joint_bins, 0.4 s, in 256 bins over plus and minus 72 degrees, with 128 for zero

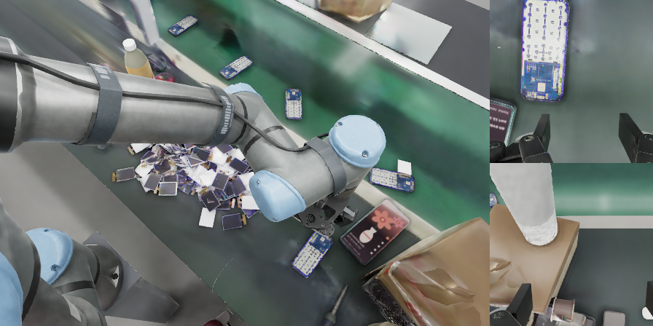R joints -71 -53 -112 -77 81 15, 367 -390 432, 48 -1 -88, 2 -100 2, 88. L joints -110 -103 -116 -51 90 154, 428 37 76, 0 0 -100, -10 99 0, 58. Camera 145 3 749, 36 31 -88, 65 -76 0

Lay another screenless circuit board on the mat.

128 128 128 128 128 128 255 147 118 141 125 128 127 198
